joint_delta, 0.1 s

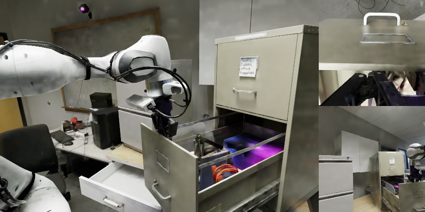R joints -12 -34 -17 -123 -10 95 1, 322 -235 404, 7 -5 -100, 46 89 -1, 31. Camera -190 -546 674, 81 53 -23, 54 -84 -4

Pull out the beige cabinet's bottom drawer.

R508569487557519495497501
